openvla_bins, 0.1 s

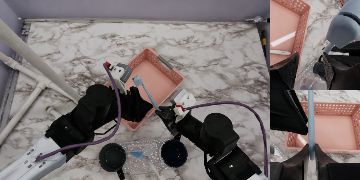R 76 61 578, -71 -51 48, 67 -69 25, 12. L 23 37 578, 72 -37 58, 68 23 -70, 46. Camera 756, 0 -34 -94

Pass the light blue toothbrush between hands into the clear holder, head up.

128 128 128 128 128 128 0 128 127 126 129 129 129 137
